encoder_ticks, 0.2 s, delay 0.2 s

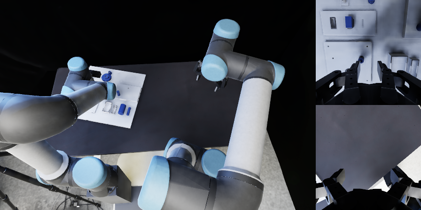R joints -205 -118 116 -88 -90 19, 323 -254 313, 0 0 -100, -69 -73 0, 85. L joints -190 -84 130 -135 -90 5, 436 313 67, 0 0 -100, -26 -97 -1, 33. Camera -166 -8 1007, 49 -3 -87, -6 -100 0
-284,709,3365,1045,1021,2259,85,-111,1088,3522,507,1028,2108,33

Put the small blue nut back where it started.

-284,709,3365,1045,1021,2259,85,-84,1104,3507,504,1027,2135,33
